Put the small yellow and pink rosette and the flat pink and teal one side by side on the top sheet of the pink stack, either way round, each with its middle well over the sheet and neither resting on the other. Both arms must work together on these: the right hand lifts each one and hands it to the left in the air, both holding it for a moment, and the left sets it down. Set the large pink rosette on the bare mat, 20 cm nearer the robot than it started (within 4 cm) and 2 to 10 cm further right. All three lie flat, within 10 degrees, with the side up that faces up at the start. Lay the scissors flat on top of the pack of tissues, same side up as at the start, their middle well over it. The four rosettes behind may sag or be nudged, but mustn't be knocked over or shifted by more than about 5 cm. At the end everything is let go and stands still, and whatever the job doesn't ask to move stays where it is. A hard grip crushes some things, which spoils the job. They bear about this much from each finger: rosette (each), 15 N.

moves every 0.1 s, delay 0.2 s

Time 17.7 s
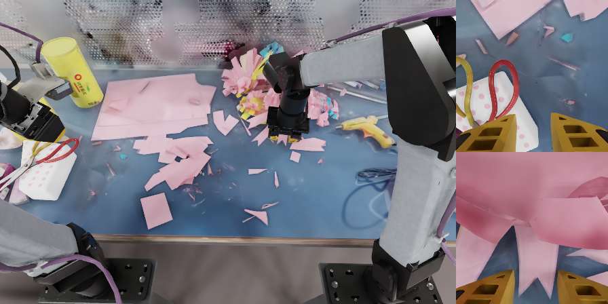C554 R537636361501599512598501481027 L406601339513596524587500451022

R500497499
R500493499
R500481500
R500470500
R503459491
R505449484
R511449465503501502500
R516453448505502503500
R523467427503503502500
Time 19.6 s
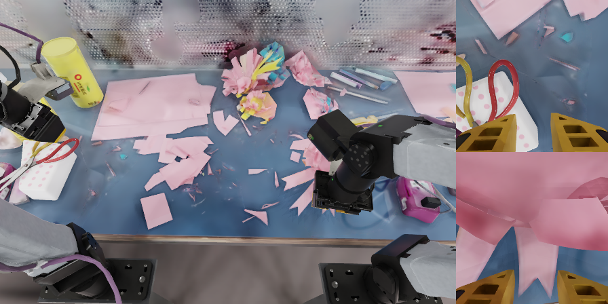C554 R555631307503600506597499477027 L406601339514596524587500451022

R498491508507501502500
R498491508506501502500
R498491508506501502500
R499492507505501502500
R499494505504501501500
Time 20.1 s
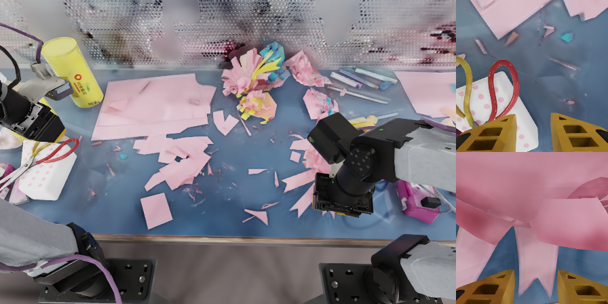C554 R555630307502600508597500476027 L406601339514596524587500451022

R500496504
R500498503
R500498502
R499499502
R499499502
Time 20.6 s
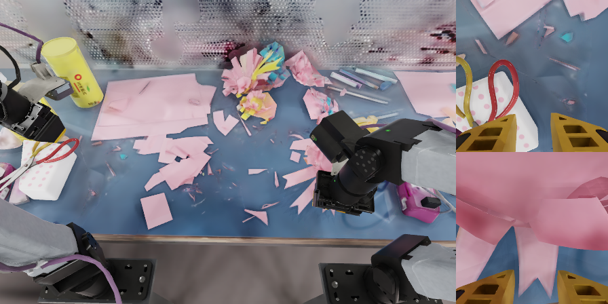C554 R555629308501599511597502475027 L406601339514596524587500451022

R499499502
R499499501
hold
hold
hold
R499499501
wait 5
R500503501
R500506501
R500512501
R501519501
R502522499
R504523495
R504519494
R504515494
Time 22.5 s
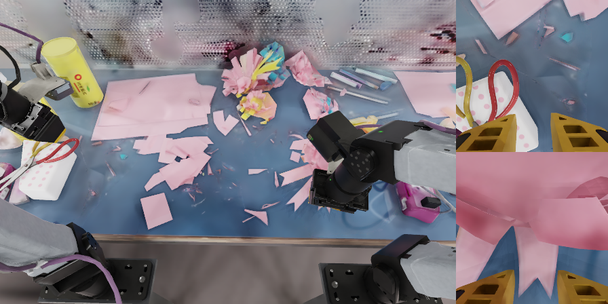C554 R554632310500599513597503475027 L406601339514596524587500451022

R504512493497499499500
R505511492497499498500
R505511491496499498511
R506511490496499498511
R506510490496499498507
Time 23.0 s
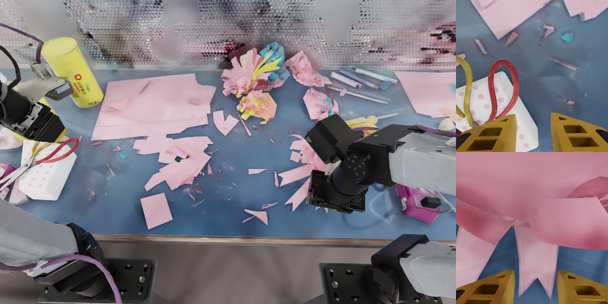C554 R553633311500599514597504475030 L406601339514596524587500451022

R505508491497499498500
R503505495
R502503497
R501497497
R500492496
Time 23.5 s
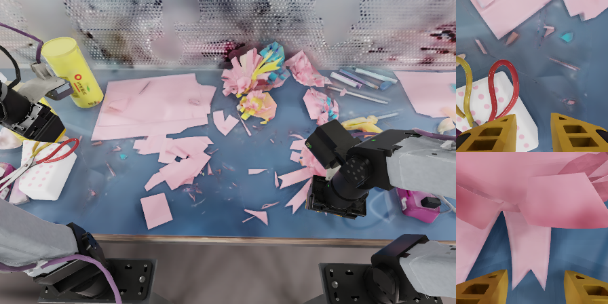C554 R554636309501599511597502476037 L406601339514596524587500451022

R499478494
R498464491
R497444492
R498430494
R507427503501502499495
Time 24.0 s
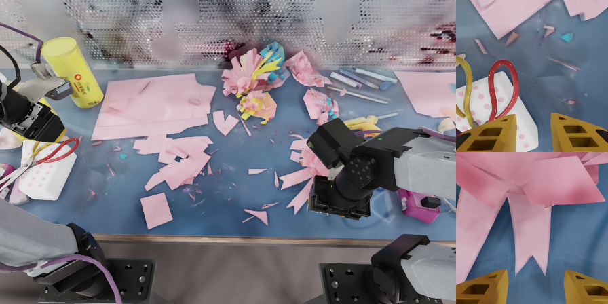C554 R553629308500599513597503478037 L406601339514596524587500451022

R516430510501502497495
R527443528503500496495
R533454543505498494495
R537469557508495494495
R535477567511492494495
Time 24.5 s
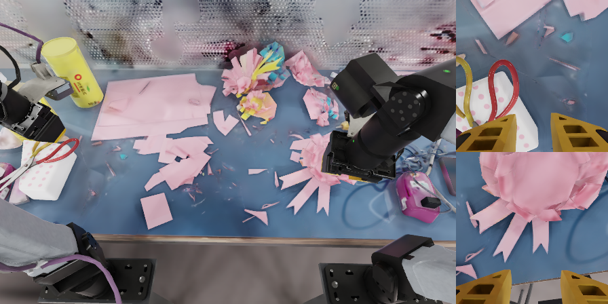C554 R558604319500598521596506473029 L406601339514596524587500451022

R537486578516491495495
R537489592522490496495
R534495595524491496495
R530497596525490497495
R522502593525491498495
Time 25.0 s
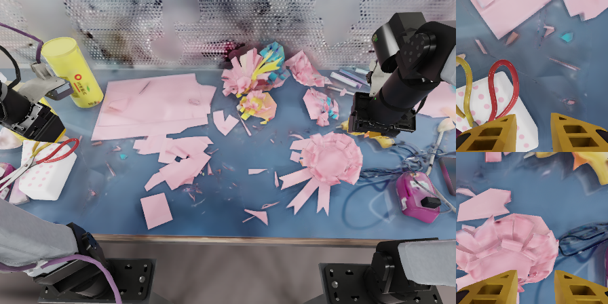C554 R576605344508596528597499476021 L406601339514596524587500451022

R519506591524492499495
R515511588523493500495
R513514587523493500495
R512511582522494501500
R511508578522495501500
